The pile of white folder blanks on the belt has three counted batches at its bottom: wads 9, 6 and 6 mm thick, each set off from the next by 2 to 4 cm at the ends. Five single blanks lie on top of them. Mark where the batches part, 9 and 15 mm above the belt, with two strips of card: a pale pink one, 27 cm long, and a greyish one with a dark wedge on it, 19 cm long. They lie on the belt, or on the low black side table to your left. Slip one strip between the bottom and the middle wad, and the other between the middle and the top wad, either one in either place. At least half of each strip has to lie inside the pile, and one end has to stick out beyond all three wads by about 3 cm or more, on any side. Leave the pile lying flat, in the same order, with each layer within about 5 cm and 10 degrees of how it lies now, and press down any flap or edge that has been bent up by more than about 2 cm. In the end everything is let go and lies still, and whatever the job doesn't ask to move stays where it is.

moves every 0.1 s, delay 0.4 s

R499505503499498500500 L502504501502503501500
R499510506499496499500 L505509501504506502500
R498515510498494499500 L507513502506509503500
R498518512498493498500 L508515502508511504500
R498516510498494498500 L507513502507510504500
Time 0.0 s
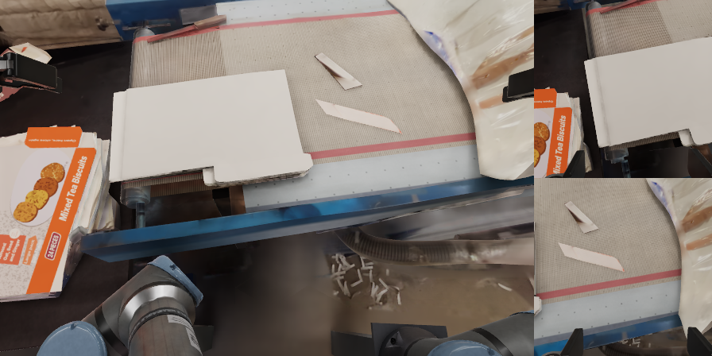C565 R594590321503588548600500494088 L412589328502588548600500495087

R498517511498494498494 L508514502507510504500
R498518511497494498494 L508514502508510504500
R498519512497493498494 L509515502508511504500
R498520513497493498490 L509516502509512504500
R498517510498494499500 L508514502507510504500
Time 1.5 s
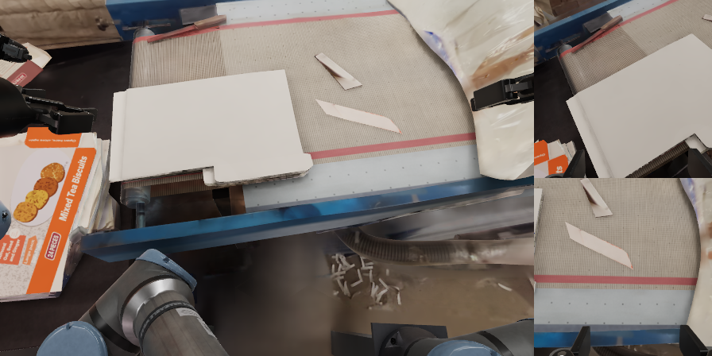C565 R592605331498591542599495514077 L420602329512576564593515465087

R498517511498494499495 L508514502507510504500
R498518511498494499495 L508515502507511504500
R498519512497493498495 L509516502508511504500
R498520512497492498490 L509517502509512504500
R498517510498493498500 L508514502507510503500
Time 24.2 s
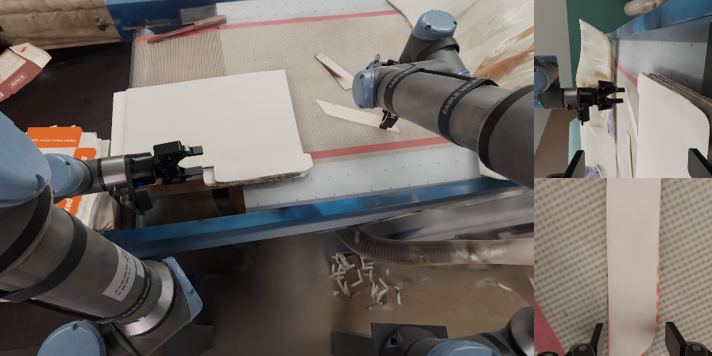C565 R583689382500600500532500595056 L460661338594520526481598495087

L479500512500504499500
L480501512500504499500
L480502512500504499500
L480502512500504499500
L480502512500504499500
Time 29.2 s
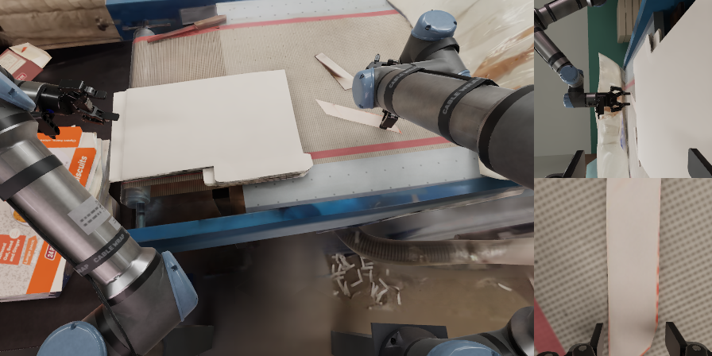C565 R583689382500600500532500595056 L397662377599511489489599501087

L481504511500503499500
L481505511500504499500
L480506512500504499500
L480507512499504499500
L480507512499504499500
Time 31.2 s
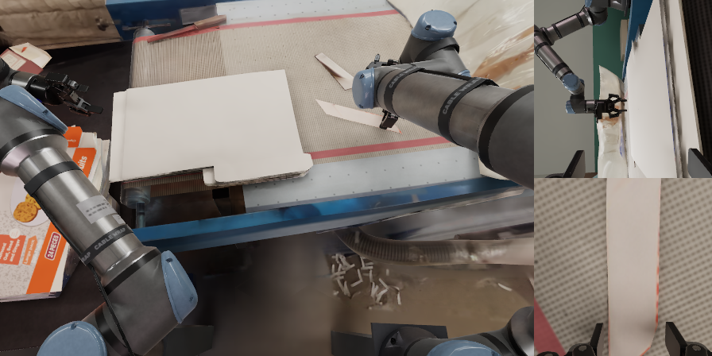C565 R583689382500600500532500595056 L379671388597508479492600502087

L502512500
L502511500
L502510500
L502510500
L502509500
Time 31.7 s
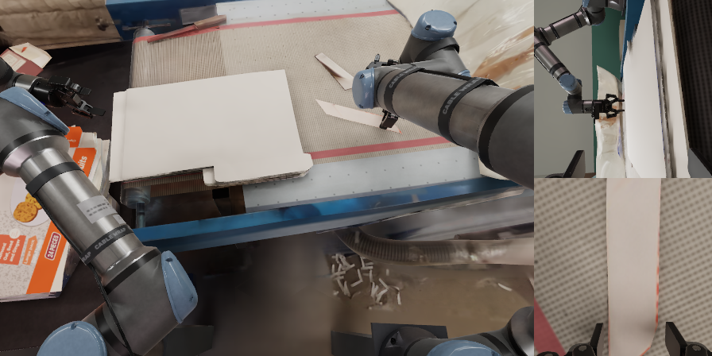C565 R583689382500600500532500595056 L379674388597508479492600502087

L502508500
L502508500
L502508500
L502507500
L502506500
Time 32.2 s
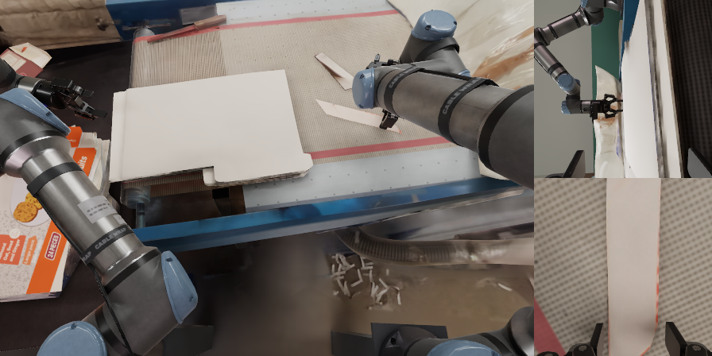C565 R583689382500600500532500595056 L380676389597508479492600502087

L502506500
L501505500
L501505500
L501505500
L501505500
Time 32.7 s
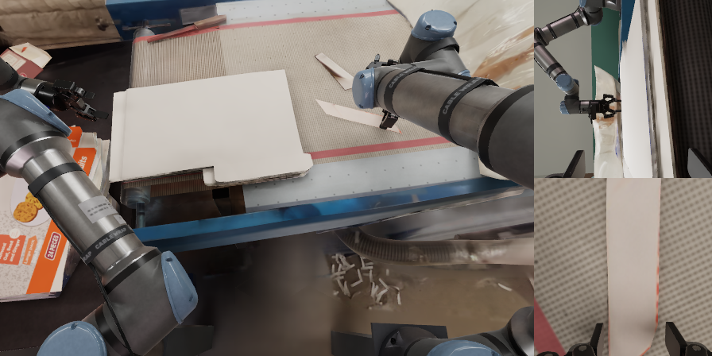C565 R583689382500600500532500595056 L380677389597508479492600502087

L501505500
L501504500
L501503499
L501502499
hold
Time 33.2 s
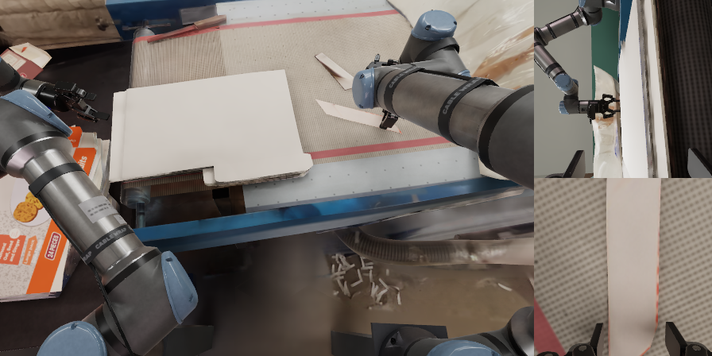C565 R583689382500600500532500595056 L380679389597508479492600502087

hold
hold
hold
hold
hold
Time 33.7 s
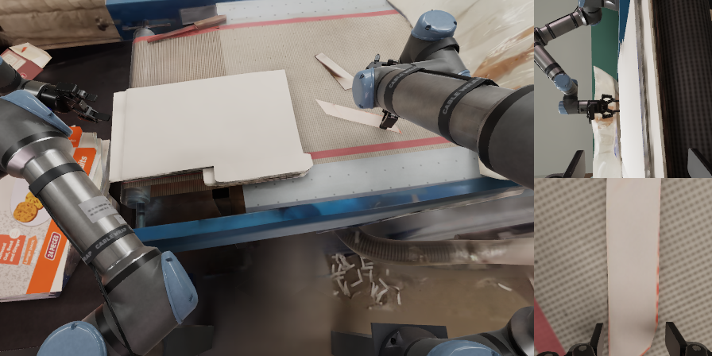C565 R583689382500600500532500595056 L380680388597508479492600502087

R500501500
R500502499
R500503499
R500504499
R500505499499499500500
R500505500
R500506500
R500505500
R500505500
R500505500
R500505500
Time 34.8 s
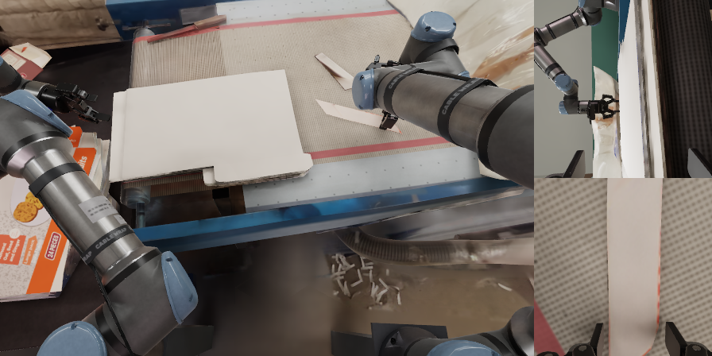C565 R583690382500600500531500595056 L380679388597508479492600502087

R500505500
R500505500
R500505499
R500505499
R500505499
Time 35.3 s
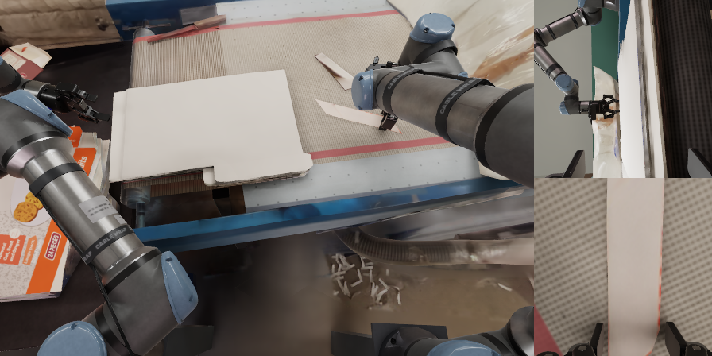C565 R583691382500600500531500595056 L380679388597508479492600502087

R500506499
R500506499
R500506499
R500500500
hold
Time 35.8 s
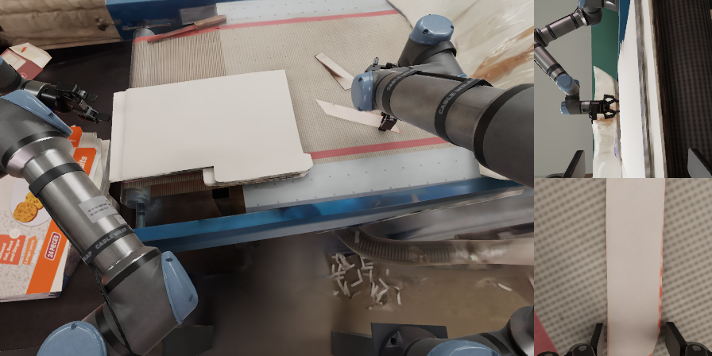C565 R583692382500600500531500595056 L380679388597508479492600502087

R500499500
R500498500
hold
hold
R500498500
R500498500501500500460
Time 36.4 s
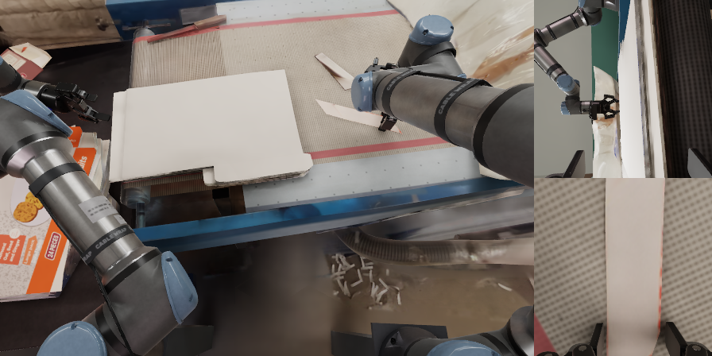C565 R583692382500600500531500595056 L380679388597508479492600502087

R500498500501500500460
R500499500501500500460
hold
R500500500500500500460
R500500500500500500460
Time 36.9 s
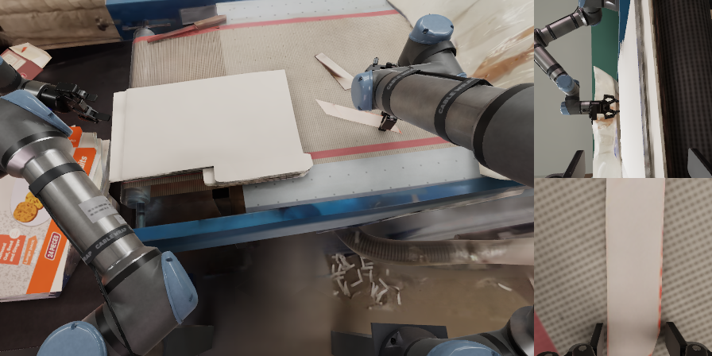C565 R583692383500600500531500595056 L380679388597508479492600502087

R500500500500500500460
R500500500500500500460
hold
hold
hold
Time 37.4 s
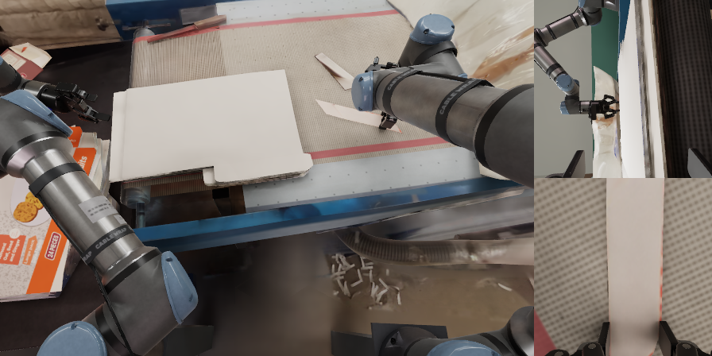C565 R583691383500600500531500595046 L380679388597508479492600502087

hold
R496479498
R493458497
R479443491
R467435486
R470449487
R477465490
R487480494
R493490497
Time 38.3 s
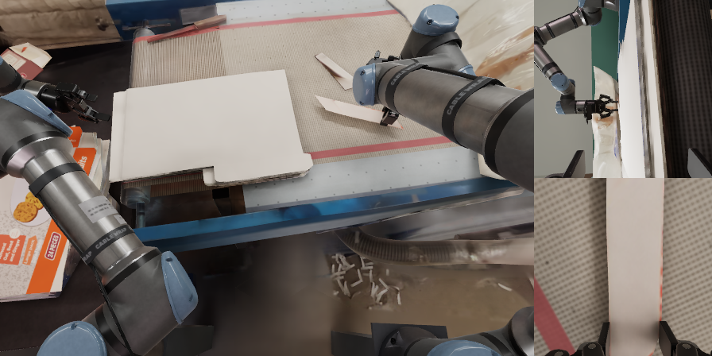C565 R581682381500600500531500595046 L380679388597508479492600502087

R497496499
hold
R502502501
R503503502
R503504502
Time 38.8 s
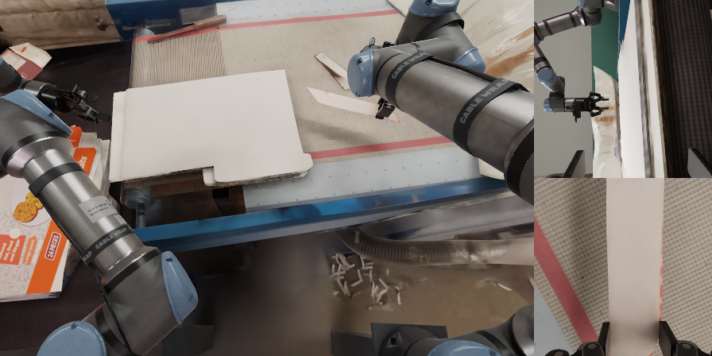C565 R574672378500600500531500595046 L380679388597508479492600502087

R503504501
R502504501
R501502500
hold
hold
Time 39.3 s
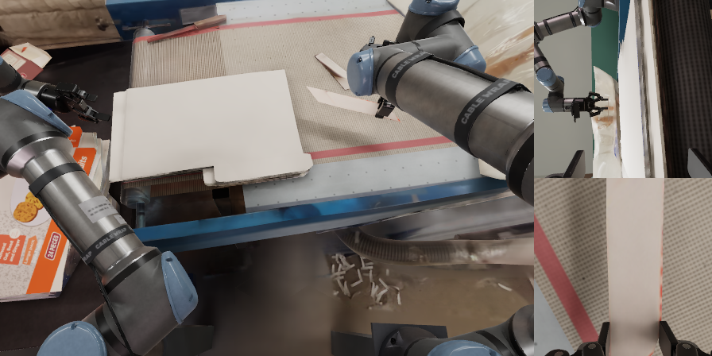C565 R575672379500600500531500595046 L380679388597508479492600502087

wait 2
R492500500
R471500501500499500490
R439502500500497500490
R401503497500495500490
R363505490500493500490
R383504489500494500490
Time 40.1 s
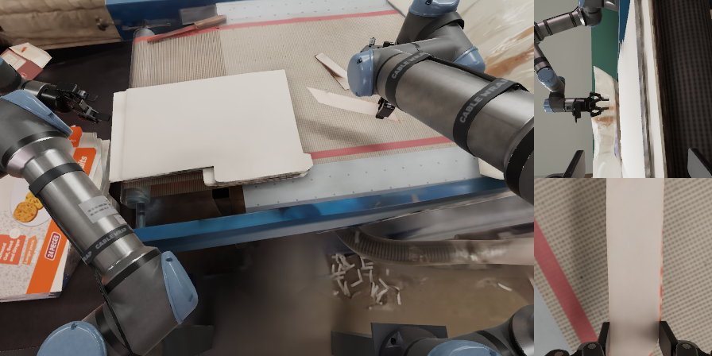C565 R574673379500600500531500595046 L380679388597508479492600502087

R360505478500493500490
R396504480500495500490
R369505465500494500490
R400504471500495500490
R371505452500494500490
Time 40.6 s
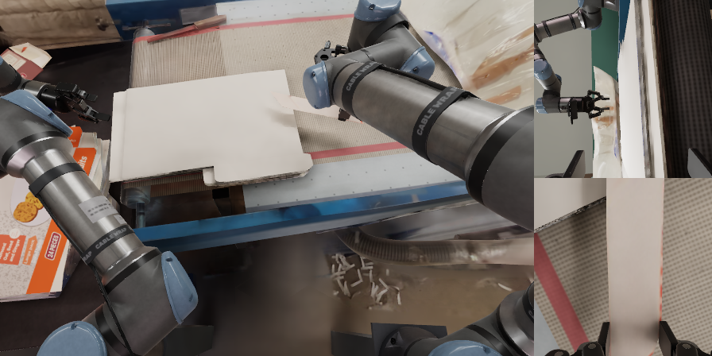C565 R542674377500600500526500597046 L380679388597508479492600502087

R400504461500495500490
R374506440500494500490
R404504451500495500490
R383505430500494500490
R412504444500495500490
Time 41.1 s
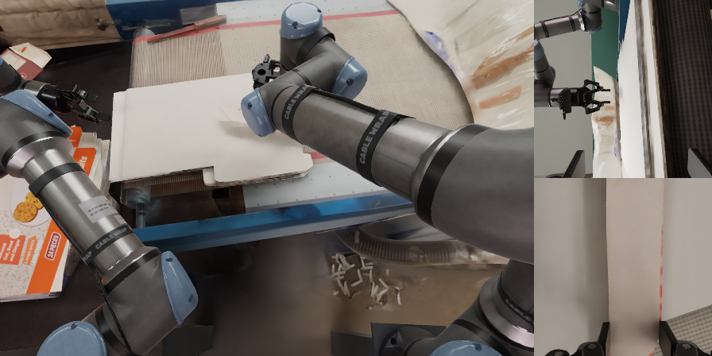C565 R507676368500600500520500598046 L380679388597508479492600502087

R396505425500494500490
R391506411500493500490
R413505426500495501490
R415505419500495501490
R427504425500495501490
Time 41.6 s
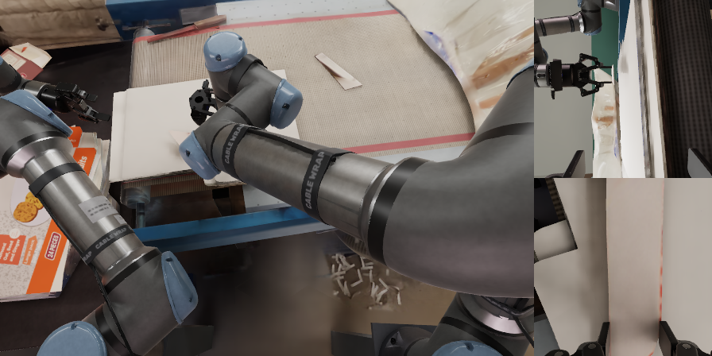C565 R475677351501600500514500599046 L380679388597508479492600502087

R441503436500496500490
R459502454
R475502471
R487501485
R494501493
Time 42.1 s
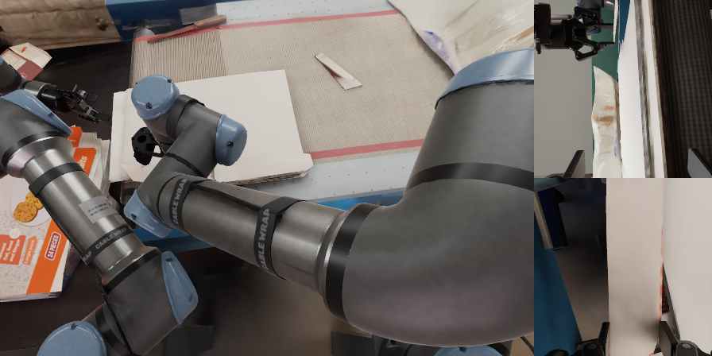C565 R449678328500600500508500600046 L380679388597508479492600502087

R497500497
R499500498
hold
hold
hold
